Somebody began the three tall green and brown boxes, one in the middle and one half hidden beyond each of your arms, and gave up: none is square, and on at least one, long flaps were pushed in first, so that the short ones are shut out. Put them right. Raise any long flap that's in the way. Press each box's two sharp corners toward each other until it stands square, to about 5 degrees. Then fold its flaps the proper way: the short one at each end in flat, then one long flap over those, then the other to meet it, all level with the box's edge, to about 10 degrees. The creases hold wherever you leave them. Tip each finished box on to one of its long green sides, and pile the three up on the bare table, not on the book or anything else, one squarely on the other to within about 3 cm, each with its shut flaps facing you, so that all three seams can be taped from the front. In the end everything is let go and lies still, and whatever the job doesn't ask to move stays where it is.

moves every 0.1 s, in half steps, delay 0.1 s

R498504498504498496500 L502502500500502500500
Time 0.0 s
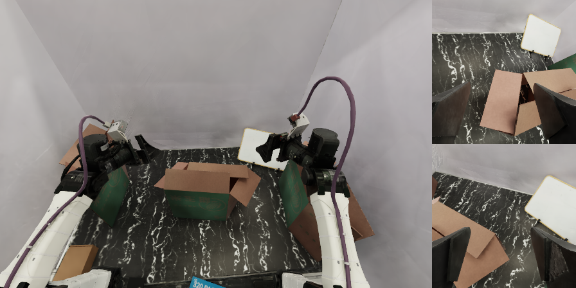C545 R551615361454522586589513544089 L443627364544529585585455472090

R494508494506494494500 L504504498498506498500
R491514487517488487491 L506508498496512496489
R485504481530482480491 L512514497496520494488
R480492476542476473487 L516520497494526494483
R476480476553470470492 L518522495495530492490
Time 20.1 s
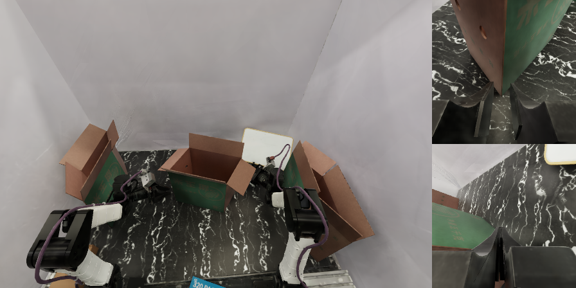C545 R541692387447517583561575524000 L452688357589518542543496410022

R493482487511508507500 L514500503
R493484487509508507500 L514500501
R495482490509506507500 L514498501
R494480494512506505500 L512496501
R496476498512504503500 L512494501
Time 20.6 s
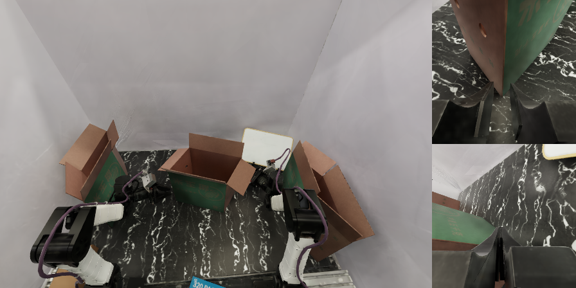C545 R541693385449516584560577522000 L452689357589517542543497410022

R496478498512504503500 L510494501
R496480498510502503500 L510494501
R494480496510502503500 L508496501
R496482498508502503500 L504498500
R496484498506502502500
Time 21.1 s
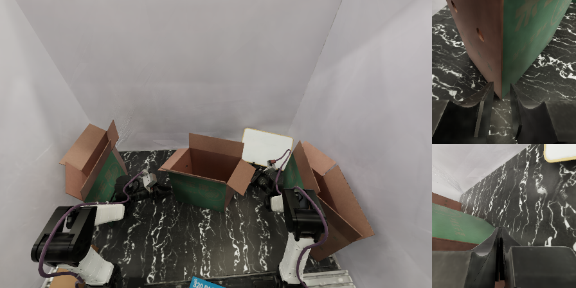C545 R540692384449514585560577523000 L454689357590516541542497409022

R498484502506502500500
R500488502
R502490500
R500494500
R500494498
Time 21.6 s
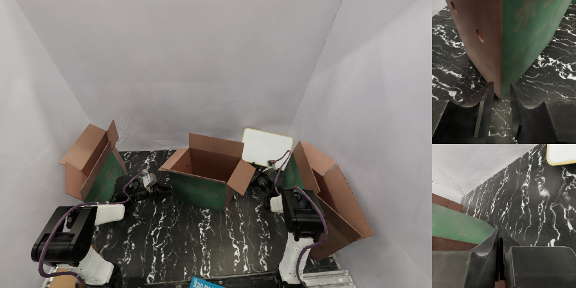C545 R540691385450511586560576524000 L454688357590515541542497409022

R500494500
R500496500
hold
hold
hold
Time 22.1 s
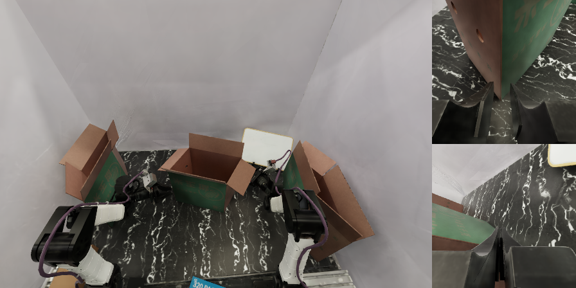C545 R540690385450511586560576525000 L454688357590515541542497409022

hold
R496502498 L504500502
R492502497 L506500504
R482502497 L514500505502498500500
R474504494498498502500 L519498508
R468502495 L521494508
R470500500 L522490506504498500500
R471496508 L518488501
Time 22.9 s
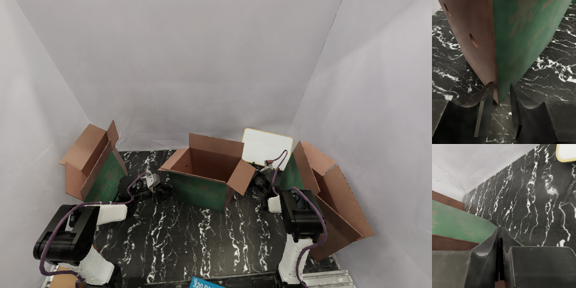C545 R535690384449511585559576526000 L457689357590516541542498409022

R473494514 L518486495
R475494512 L515486493
R469494512 L515486489
R467496511 L515484487
R473496510 L515484487
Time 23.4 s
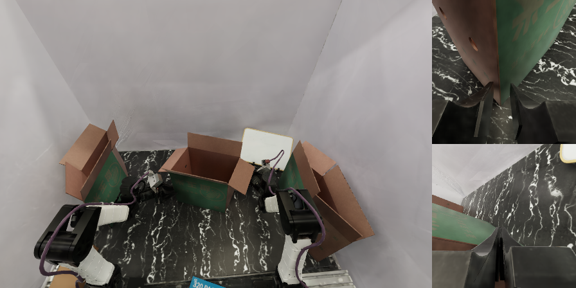C545 R532690385452511587561576524000 L459689357589517543544499410022

R479500508 L515486487
R485504509 L513490487
R487508509 L509492489
R489510509 L507494489
R493510509 L503494486
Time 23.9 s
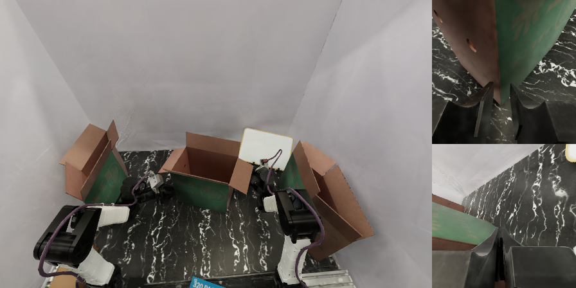C545 R531689386451511587560576524000 L459689357588516544545500410022

R499510512 L499496484
R503510512 L497496484
R505512514 L493496483
R505514512 L495496484496506498500
R503516510 L499496482496506498500
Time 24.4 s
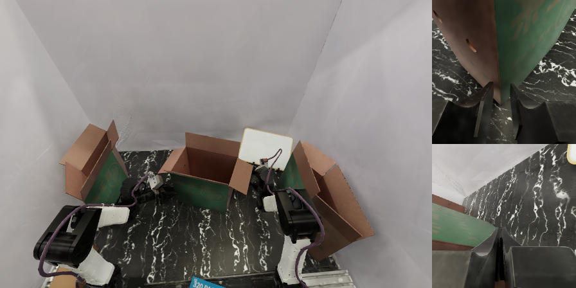C545 R531689386451510587560576525000 L459689356588516544545500410022

R501518508496496502500 L499494484498506498500
R499518508496496502500 L499494484498506498500
R499518508496496502500 L499494484498506498500
R499518508496496502500 L499492484498506498500
R500518506 L501492486498506498500
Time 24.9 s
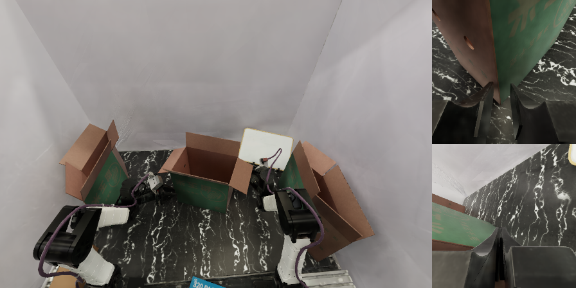C545 R531689387450510586560576525000 L459690355589516544544500410022

R502514502 L501492490
R502506500 L502494496
L500496498
R504496502 L500496502
R504498502 L500496502
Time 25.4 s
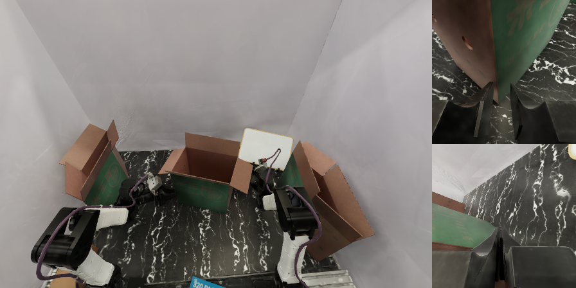C545 R530691387449511585559577525000 L459689354590516541542498409022

R504498502 L500496504
L500496504
L500496504
L500496504
L500496504
L500496504
L500496504
L500496504
L500496504
L500496504
L500496504
L500496504
L500496504
R508498499 L490496503498498500500
R516494497498500502500 L478494500494498498500
R531484488496498506500 L456488503483496493500
R542474475491496511500 L439486507473494488500
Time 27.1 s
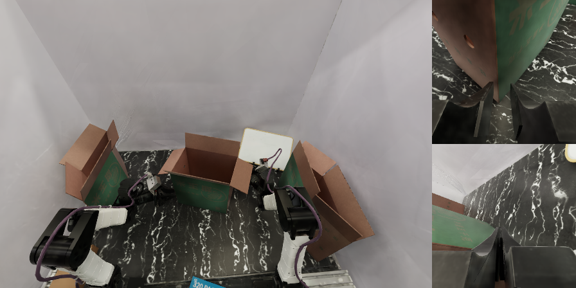C545 R533691387450512586559577524000 L457688354590516542543496410022

R538456453489492517500 L442478522461494483493
R527440432488488523500 L454476528451494480493
R507436412488484527500 L476474544446496478489
R493440405488482529500 L488480553438496475494
R486448403488480531500 L499492564432496475493
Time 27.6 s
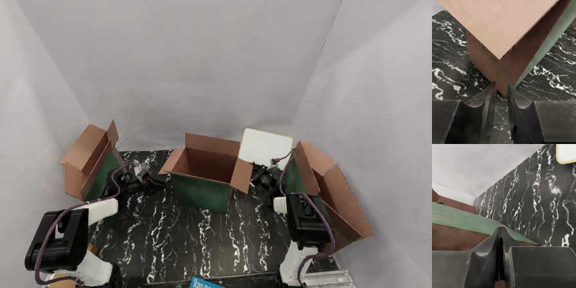C545 R541681379448509585549585521000 L447678363589514544546474415010

R483450404487480533500 L503500566428494474500
R481448406489482533500 L509498563428494474500
R477444408493482534500 L518494558428494476500
R477444416498484528500 L528490546431494479495
R478448428502486524500 L535488539437494481495
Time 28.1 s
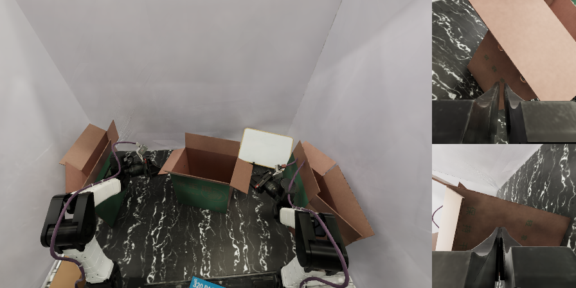C545 R539672364440504580530594518000 L448671377589515542542441431000

R482448446503488516500 L534488523449496486500
R487448463501492512500 L527490516459496491500
R492438475502494506500 L513484513470494496500
R495434482498496504500 L507476513480494498500
R495430488500492496500 L507466511486496501500
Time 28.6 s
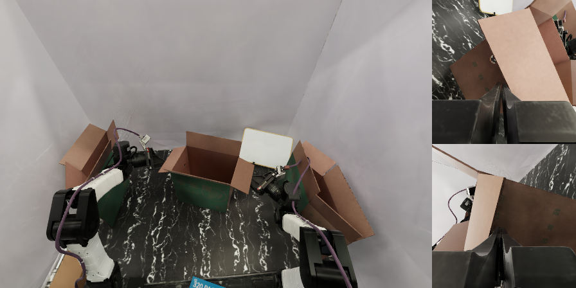C545 R538661359438498579523595521000 L452664379591517539538426445000

R495430492505488490500 L508454507490496501500
R489444491510482479500 L506446504496498504500
R483460489513476467500 L506440500
R477472488517472457500 L508436497507504511500
R473474488522470452500 L510434495517506515500
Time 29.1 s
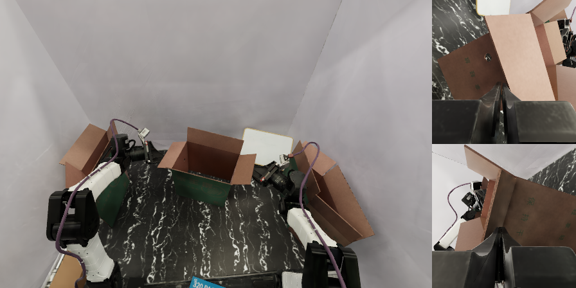C545 R537647360433499574531590530000 L451654381590518539538423448000

R469480486524470450500 L519440491526512524500
R467484487524470450500 L525452486532516529500
R459492489524468450500 L533464483534518533500
R453498488522468450500 L538478481533516535500
R450510492520468449500 L542496481531516537500
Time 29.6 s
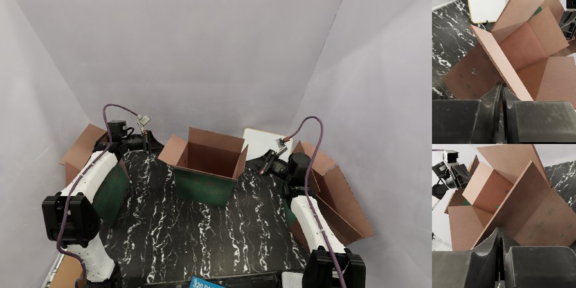C545 R533637361424507564549571550000 L456639379591522535541440431000

R452522494518468449500 L545506484529516536500
R452530496518468449500 L547514486531516537500
R452534496518468447500 L545520489531516537500
R452536494518470447500 L541532495529514536500
R456534495520472447500 L538536499529512536500
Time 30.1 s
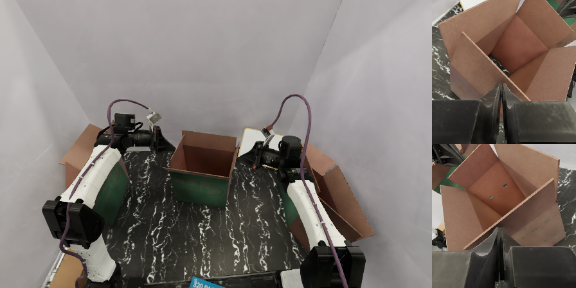C545 R525635363418521553556547569000 L465634374590531530540463416000

R458540495520474447500 L536544503527512534500
R460546497520474447500 L534550505525510534500
R460554497518474449500 L532552506524510532500
R464556499516476453500 L529552508522508528500
R476552496509482465500 L519546512516504521500
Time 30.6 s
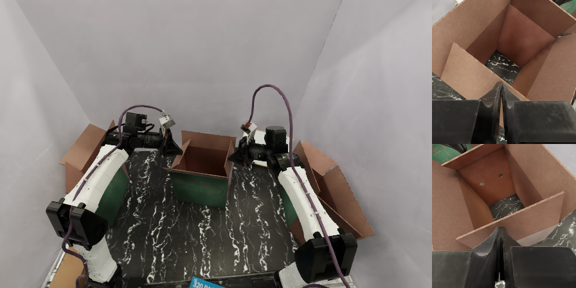C545 R516638364418536545553519582000 L473637371587540528537482409000

R482550495506488472500 L515546513513502517500
R484544495504492478500 L513548511509502515500
R482536497503492484500 L513550511507500513500
R482536497501492488500 L513546509507500511500
R484538499499494492500 L511540509507500509500
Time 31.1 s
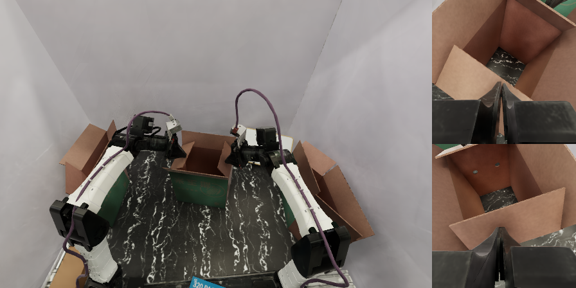C545 R514642364421543543551510585000 L476642371586544527536486408000

R484538499496496494500 L509534509509500509500
R484536497496496496500 L507524509509500507500
R484540497496496496500 L508520507509500507500
R484540497496496496500 L508518507510500505500
R486536497496496496500 L506516506510500505500
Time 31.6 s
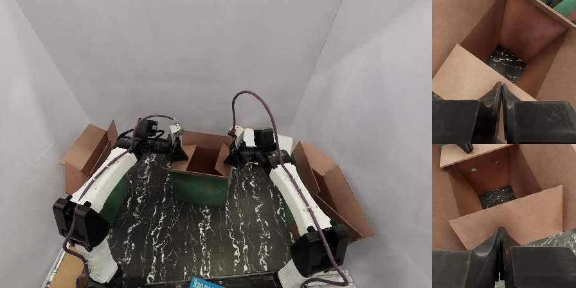C545 R513644365421544543552509585000 L477645371585545527536486408000

R486530497496496498500 L506514504510500505500
R488528497496496498500 L504510504510500505500
R488528497496494498500 L504510504508498505500
R488526497496494498500 L504510504508500507500
R488526497496496498500 L504510504508500507500
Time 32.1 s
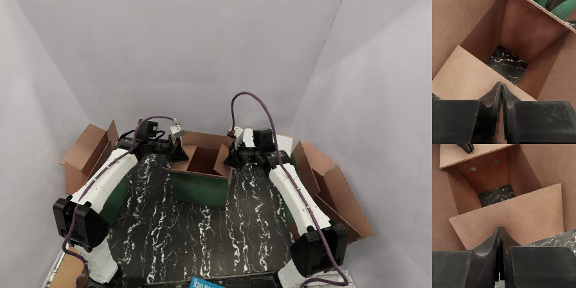C545 R513645365421544543552509585000 L477646371585545527536488408000

R488524495 L502508502506500504500
R492518495 L500506502
R496508498 L498504502
hold
hold
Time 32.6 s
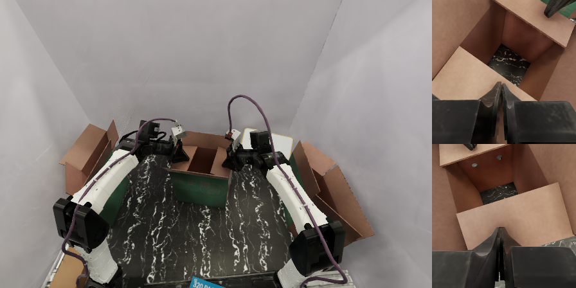C545 R511648364421546541550510586000 L477647372584546528536491407000

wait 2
R500502500 L498490500
R500504500 L496480500
R498508500 L495460490
R496510500 L494440477502500496500
R500498500 L503430456503498492500
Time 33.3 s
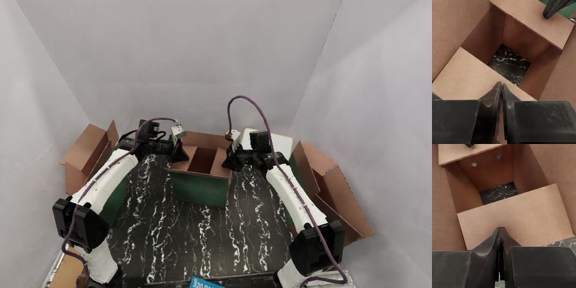C545 R511649364421546541550510586000 L477644371584545529536492407000

R504484498 L511430435503498490500
R506478498 L513442435501498490500
R519466508 L524454430499498488500
R533454517502500502500 L529466438497494488500
R537452519 L528482448493492489500
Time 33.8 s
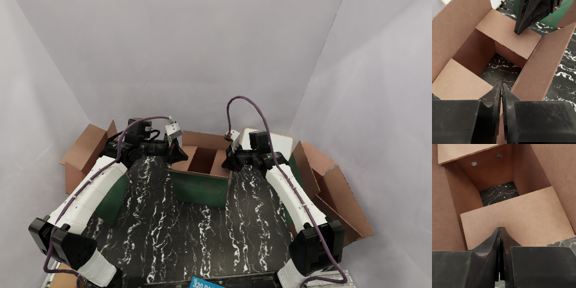C545 R511647365421546541550508586000 L479632358587539531535496406000

R552466530502496506500 L534482449495492488500
R559480537499494508500 L536480451499490486500
R561486543499490510500 L538484451499490484500
R558490549503490514500 L542490455501488482500
R552488550507486517500 L543496463503484482500
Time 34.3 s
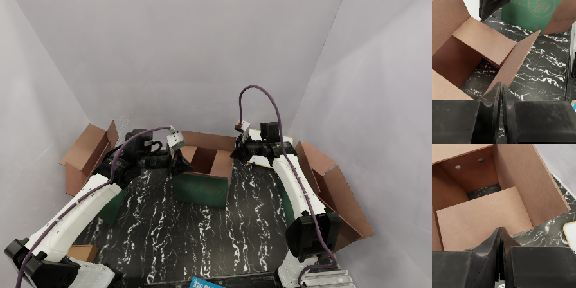C545 R523645377421544544551507585000 L486629344589533532535495406000

R548484552510484521500 L545504467504482480500
R533476537511486519500 L533500487503484484500
R517476543515486519500 L532512499505482482500
R502474554520486522500 L534524507507478483500
R497468570524486524500 L538540503507478485500
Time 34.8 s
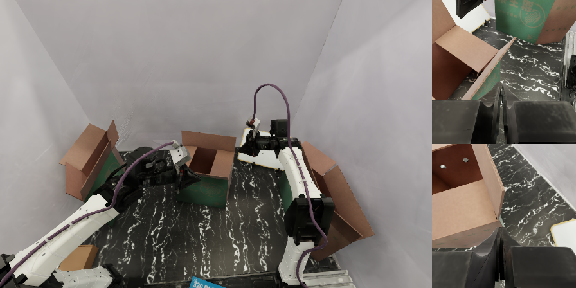C545 R530647387417536542548508587000 L492633336589525538540497408000

R478470575524486526500 L541542509507480487500
R462470573522488526500 L540534527511478485500
R459462557520490524500 L531526537509478487500
R457444533519492518500 L529510544507482491500
R449432506515490513500 L528496550502486494500
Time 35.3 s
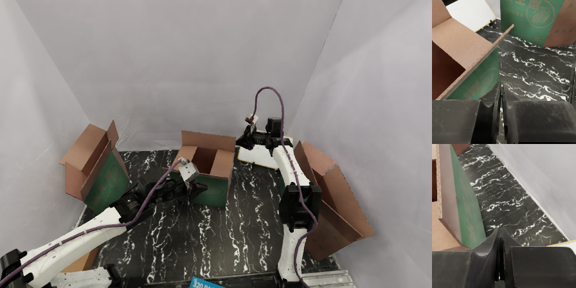C545 R527651402413523543545504589000 L498643334587520545546501411000

R456420472509490507500 L527482566498490500500
R468418451504492502500 L526466574494492504500
R480430428498496496500 L523454586494494506500
R487426409497498492500 L517464592491494509500
R488428399499500488500 L515500589487498517500
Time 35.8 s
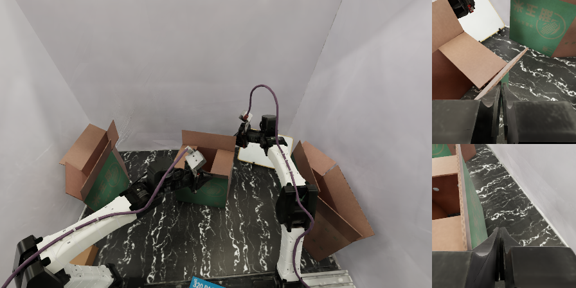C545 R520645397411523540541504591000 L503635346585520550550501414000

R488442397499500486500 L517524584482500521500
R489472411495500486500 L516546574480502525500
R494498427493500487500 L513556567480502525500
R497512440491500487500 L512568555480502527500
R498518446491502487500 L508574549480502527500
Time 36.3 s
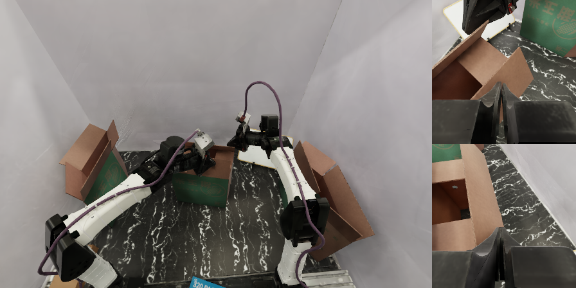C545 R517641384413530538541501591000 L506638359581533549551501414000

R499502458495502492500 L505564533482502521500
R499500458497502490500 L502558526485502517500
R499498458497500490500 L498556522487502515500
R499504458497500488500 L500542520489502511500
R499506458495500490500 L500534520491500509500
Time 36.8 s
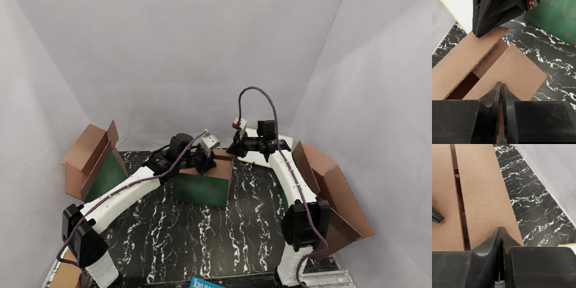C545 R516646380415537538541501591000 L506646362578543546550501413000

R501504462495500492500 L501526518492500505500
R503500466497500492500 L501518518494500504500
R505496468497500492500 L503516518
R502496470496500494500 L503514518
R502494470496500494500 L503516514
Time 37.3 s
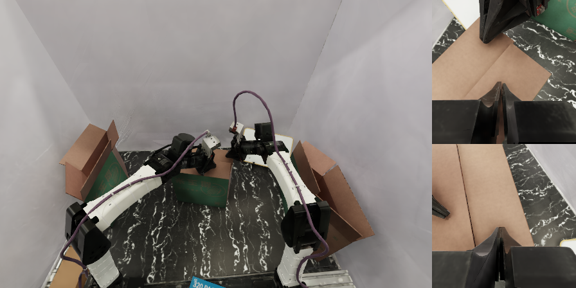C545 R516649378417542537541501591000 L506648364577545545550501413000

R502496470496500496500 L501512508
R503500468494500496500 L500504502
R502500470494500496500
R502498470492500497500
R502500470490500497500
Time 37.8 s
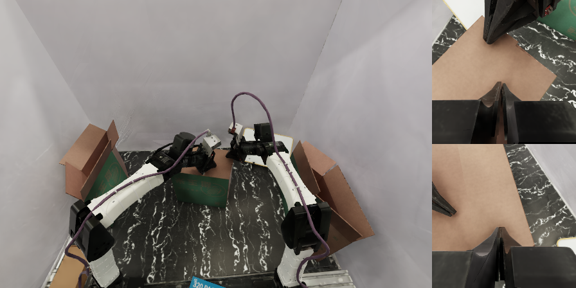C545 R516649378418543538541498591000 L507649364577546544550500413000

R502498470490500499500
R502498470490500499500
R502500472490500499500
R500500476492500499500
R497498484
R496498494
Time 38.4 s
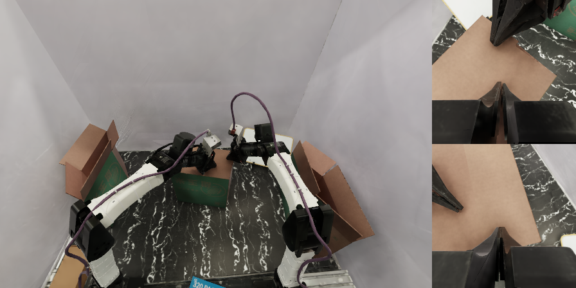C545 R517649374419546536541500591000 L507649364577546544549499413000

hold
hold
hold
hold
hold
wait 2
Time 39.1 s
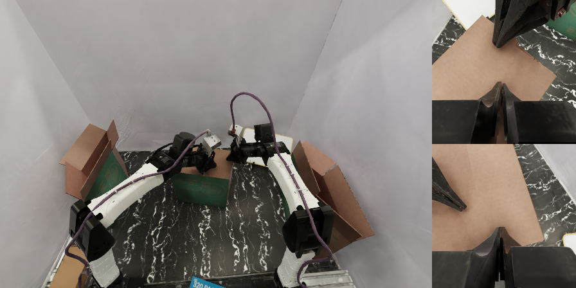C545 R516649374419546536541501591000 L507649364577546544549499413000

hold
hold
hold
hold
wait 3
R502498504
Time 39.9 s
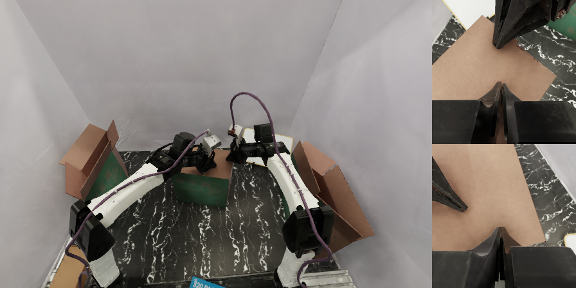C545 R516649373419546536541501591000 L507649364577546544549499413000

R504498504
R504498504
R504490504 L496492502
R506482504 L492482503
R514472501502498502514 L467470513502504500500
R522462496500496502508 L442460524506508500500
R520470496500496502507 L444458522508508501500
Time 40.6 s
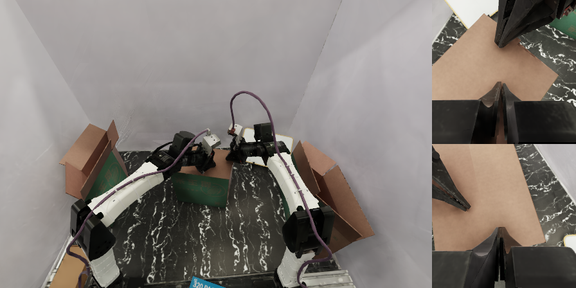C545 R515646373418545535540501592010 L503649367576548544551499414000

R529486494498494500509 L442456518510516499500
R537506493494492500512 L449456510514524497500
R541508489494488500509 L441458511514528495500
R535506493496490500500 L453462506512524495500
R531512490496488500514 L451460508514526495500
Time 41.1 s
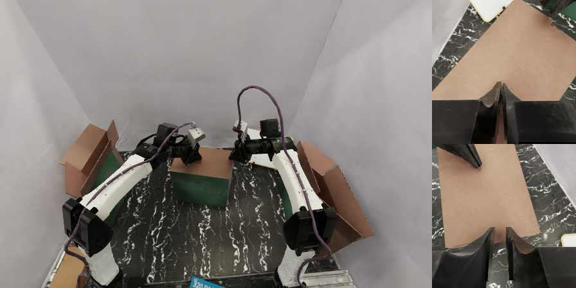C545 R521643372416544532537502593018 L487647375575549544549503413000

R529516488498488502514 L454460504516530495500
R533520489498486502510 L443462510518534495500
R531518490498488502500 L453468506514528495500
R527530492496488502514 L452476504514532497500
R521540492496488502514 L454482498516536497500
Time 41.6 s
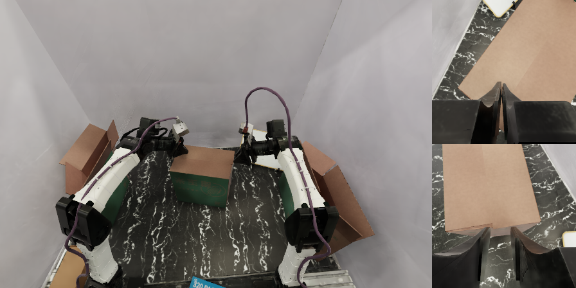C545 R525646370414544527532503595036 L473646381578547541542509410000

R523546492498486504510 L444486502518540497500
R521540492498490504500 L458484497516534497500
R519556493496490504513 L463500491516538497500
R514568495494490504513 L471514482516544499500
R512572495496488504509 L470522480518546497500
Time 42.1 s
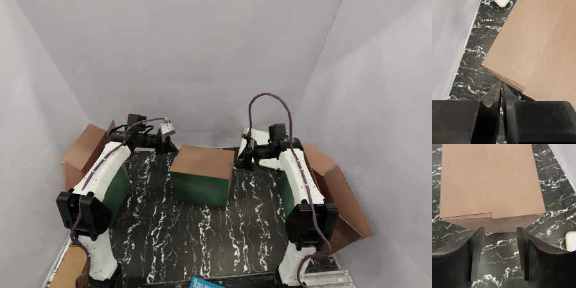C545 R528652368412543522526504596058 L461649385582548532528516405000

R512574501498490502512 L473538480516546497500
R512574505500490502511 L480552474514546497500
R509572507502492504508 L495556467514548497500
R509552507504494504500 L510530469513538493500
R507548509504494504507 L516522469511534491500
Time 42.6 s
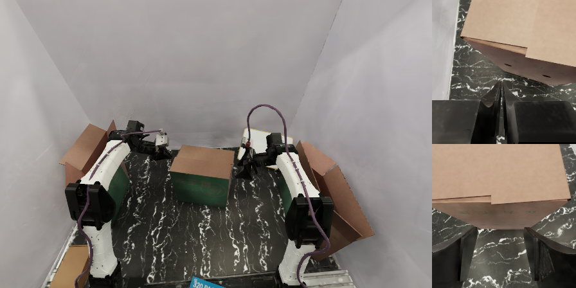C545 R528665367411543517521507597069 L454665384584552516506521402000

R505540510504494504507 L518514469509530491500
R503542508504494504506 L518522469505528490500
R504546504500494504500 L518528471501526490500
R504540502500494504500 L518522473501522490500
R504530504500496504500 L518508475499518488500
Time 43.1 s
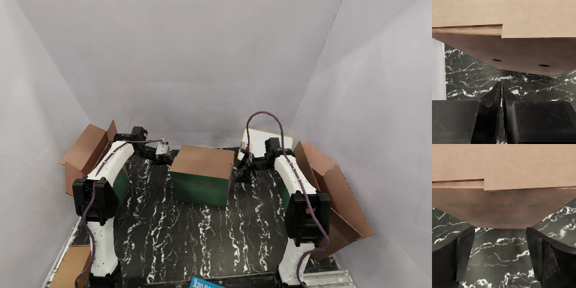C545 R528671368411543515519505598076 L454673383584554508493525404000

R504526502 L518500475499516488500
R504524500 L520498475497514486500
R502524500500496504500 L520498477497512486500
R502524500500496504500 L522496478497512486500
R502526500498496504500 L522496478495512488500
